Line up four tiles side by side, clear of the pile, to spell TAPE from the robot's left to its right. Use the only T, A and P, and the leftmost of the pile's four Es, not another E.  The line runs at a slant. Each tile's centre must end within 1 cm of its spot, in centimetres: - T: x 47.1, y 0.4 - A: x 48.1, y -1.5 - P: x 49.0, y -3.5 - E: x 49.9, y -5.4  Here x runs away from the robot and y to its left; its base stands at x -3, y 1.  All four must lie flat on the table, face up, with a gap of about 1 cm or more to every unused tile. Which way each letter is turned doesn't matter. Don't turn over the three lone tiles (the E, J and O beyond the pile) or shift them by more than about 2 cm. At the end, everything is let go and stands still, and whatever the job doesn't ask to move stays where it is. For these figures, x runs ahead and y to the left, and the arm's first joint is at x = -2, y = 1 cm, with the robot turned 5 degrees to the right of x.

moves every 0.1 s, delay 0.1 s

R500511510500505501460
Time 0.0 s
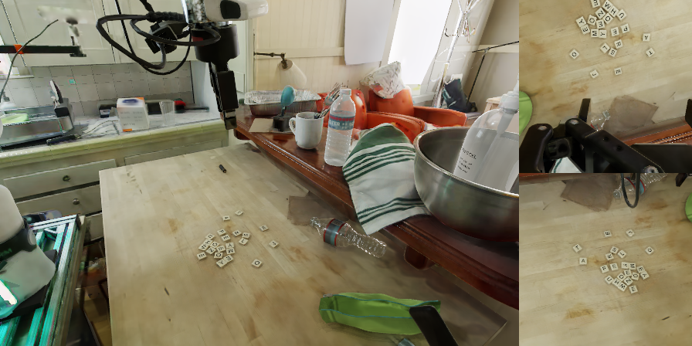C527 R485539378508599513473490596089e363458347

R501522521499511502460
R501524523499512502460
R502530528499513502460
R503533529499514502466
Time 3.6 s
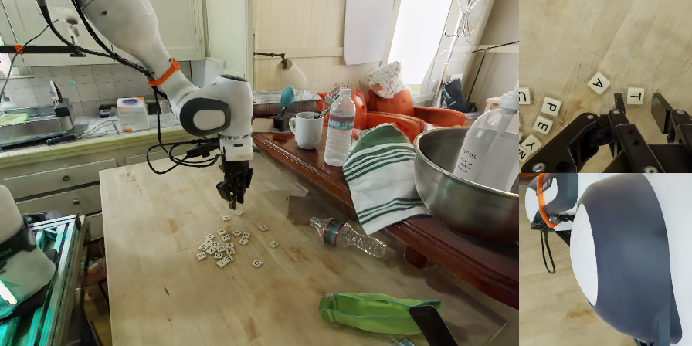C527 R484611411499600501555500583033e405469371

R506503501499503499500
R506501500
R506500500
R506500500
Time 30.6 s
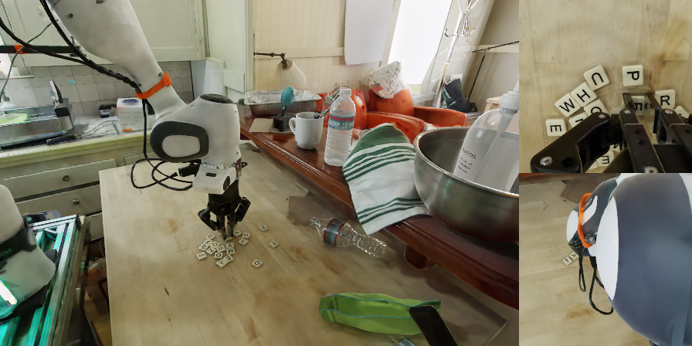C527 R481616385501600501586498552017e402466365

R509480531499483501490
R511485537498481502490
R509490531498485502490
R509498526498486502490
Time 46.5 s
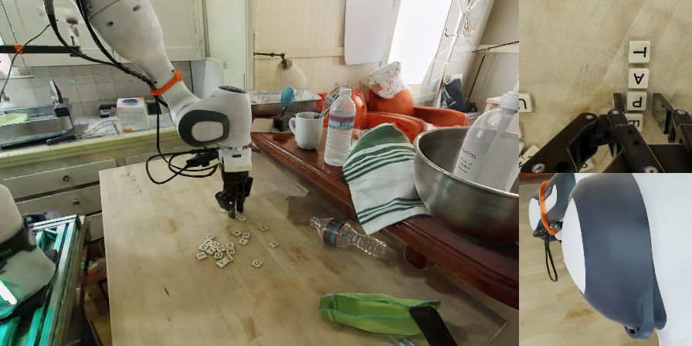C527 R484617409499600500556500583034e407471373

R502502501
R503501501
R503500501
R503500501
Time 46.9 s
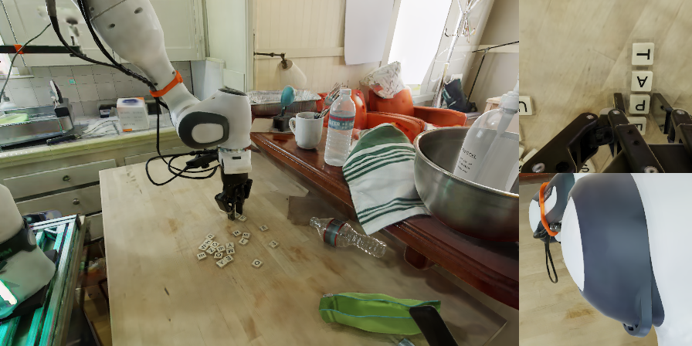C527 R484618409499600500556500583033e408471373

hold
R501494500
R500488500
R500471500500500500516
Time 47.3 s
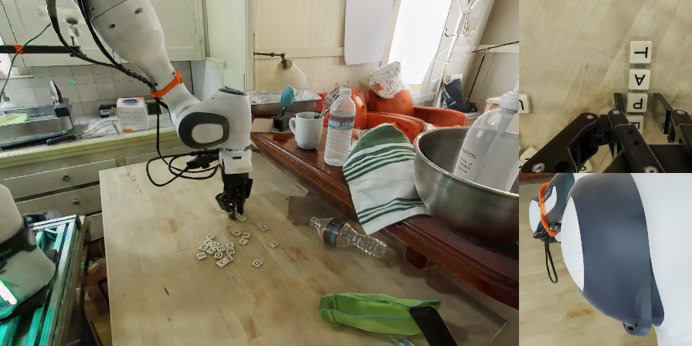C527 R484618409500600500555500583033e407471373

R500455500500500500516
R498438499499500500536
R495427497499500501526
R493430496498501501540
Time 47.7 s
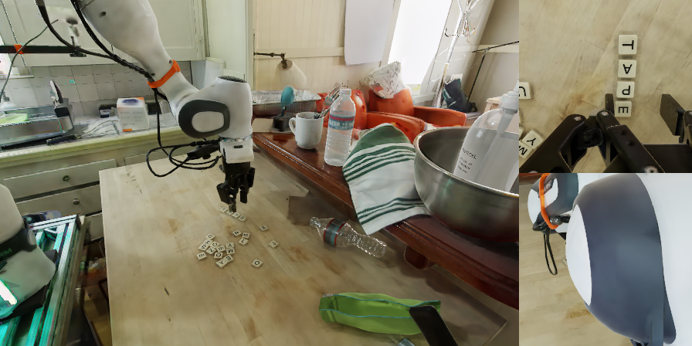C527 R486606410501600502555498584054e402467370

R492437494498501502535
R492458493498502502525
R493476493498502502516
R494490493498502502507
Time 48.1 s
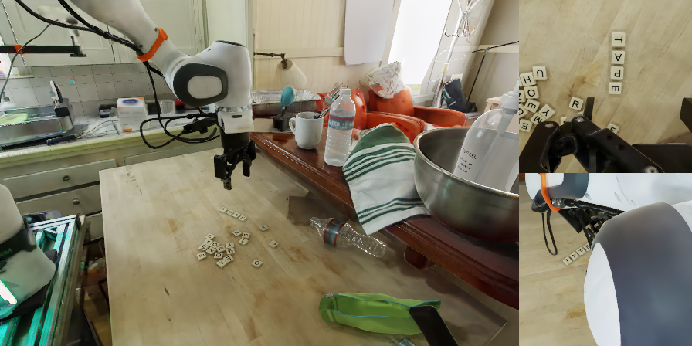C527 R486591410502600503554497584089e394463365

R494496493497502502500
R494497494497502502500
R494497494497502502500
R496497495498502502500
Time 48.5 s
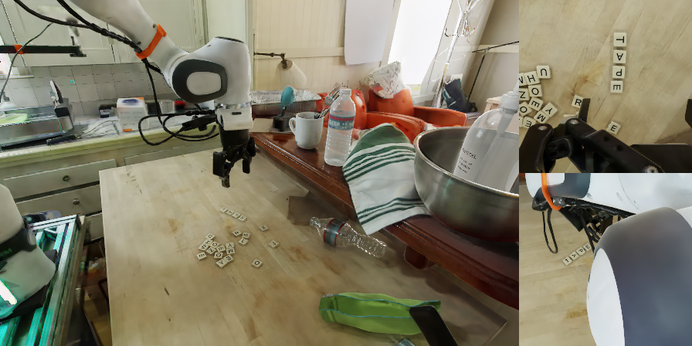C527 R485591409501600501554499584089e393463365

R497496497
R499495499
R500496500
R501497501
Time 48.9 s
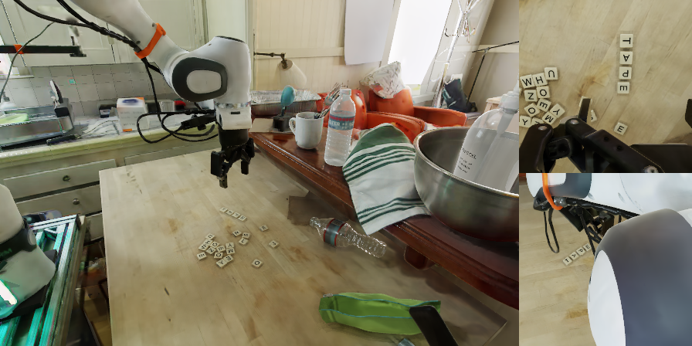C527 R484590408500600500556500583089e393463365

hold
hold
hold
hold
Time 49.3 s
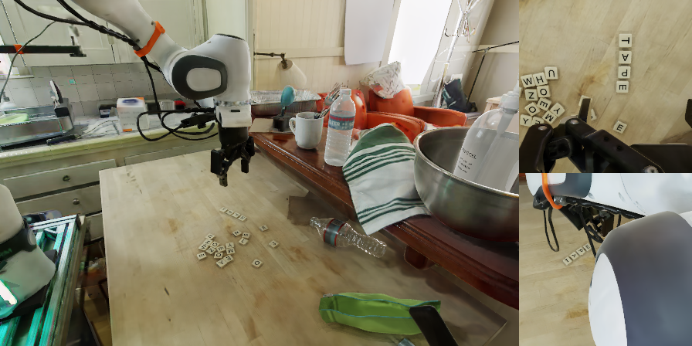C527 R484590409500600500556500583089e392462365

hold
hold
hold
hold
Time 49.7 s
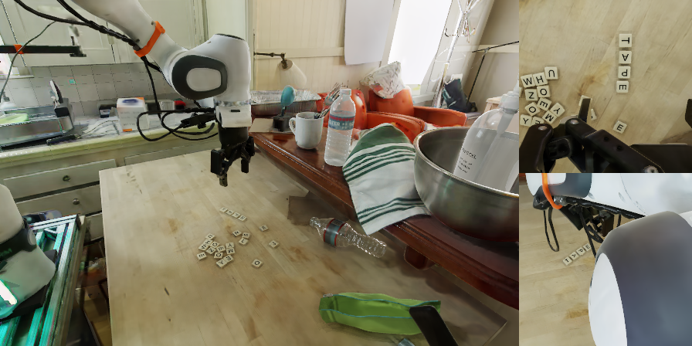C527 R484590409500600500556500583089e392462365

hold
hold
hold
hold
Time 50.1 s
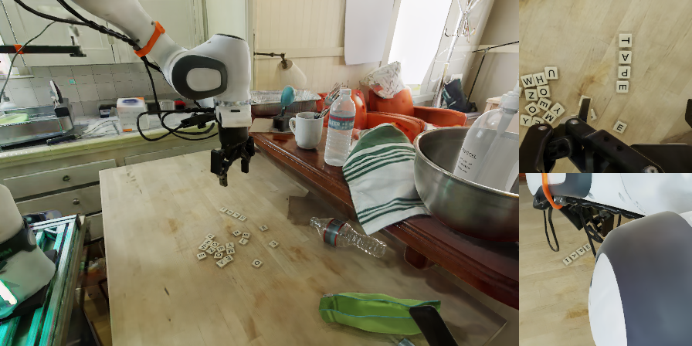C527 R484590409500600500556500583089e392462365

hold
hold
hold
hold
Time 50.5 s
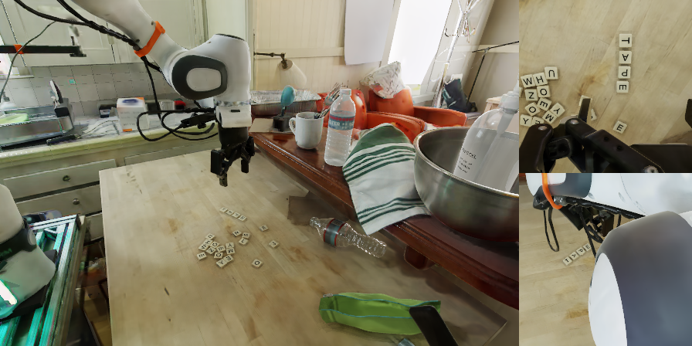C527 R484590409500600500556500583089e392462365

done
